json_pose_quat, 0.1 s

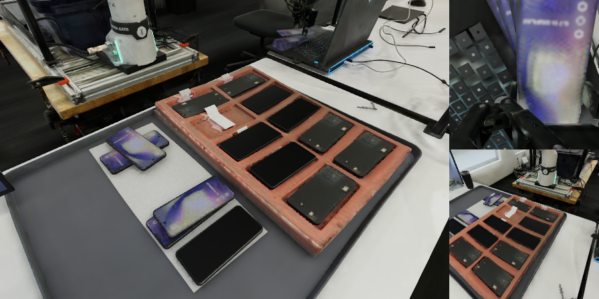R 343 574 85, -2 -1 -100, -87 50 1, 69. Camera 858 -480 466, -47 54 -69, 74 67 2
{"arm": {"position": [0.343, 0.574, 0.085], "rotation": [0.010, 0.500, -0.866, 0.002], "gripper": 0.069}}

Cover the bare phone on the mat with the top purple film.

{"arm": {"position": [0.352, 0.484, 0.105], "rotation": [0.001, 0.515, -0.857, 0.002], "gripper": 0.059}}
